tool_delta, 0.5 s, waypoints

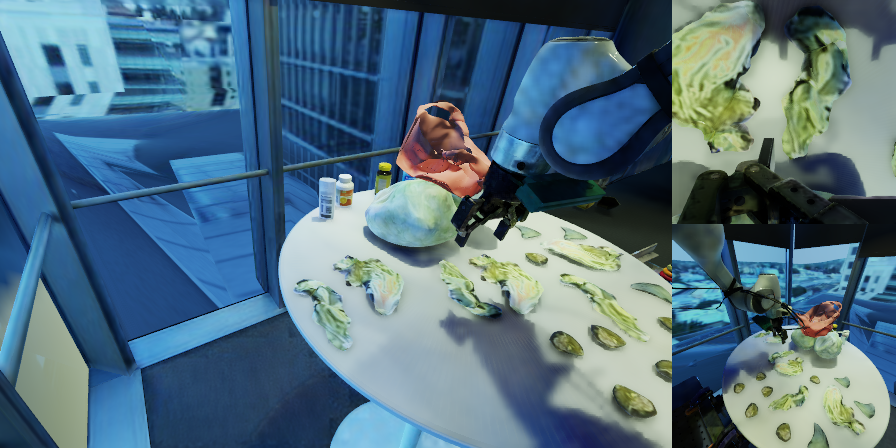R 289 318 531, -6 98 17, -94 0 -34, 88. Camera 444, 2 48 88, 100 -5 0

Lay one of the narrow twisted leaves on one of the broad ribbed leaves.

R520500606501508503499
